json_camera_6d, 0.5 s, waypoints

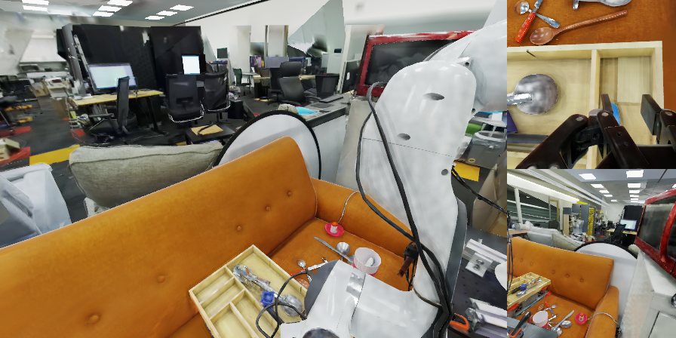R 193 428 530, 30 54 79, 69 45 -57, 34. Camera 903, -3 -87 -49
{"arm": {"position": [0.193, 0.428, 0.530], "rotation": [0.664, -0.710, 0.235, 0.686, 0.454, -0.568], "gripper": 0.034}}

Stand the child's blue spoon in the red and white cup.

{"arm": {"position": [0.145, 0.460, 0.485], "rotation": [0.612, -0.729, 0.308, 0.750, 0.411, -0.518], "gripper": 0.034}}
